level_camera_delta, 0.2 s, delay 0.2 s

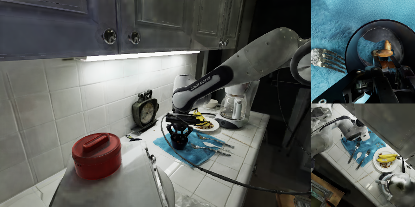R 128 482 760, 0 100 -1, -98 0 21, 14. Camera 506, 1 34 94, 100 -2 0

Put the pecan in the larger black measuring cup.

R501491496501502500486
